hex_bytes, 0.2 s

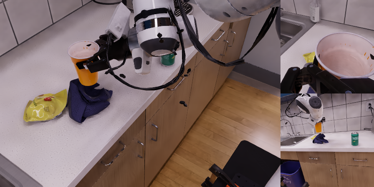R -171 551 706, -91 38 16, 17 -1 99, 83. Camera 949, 0 71 71, 100 0 0

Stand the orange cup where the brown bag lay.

7CB93D77C7CD7FC8120CA
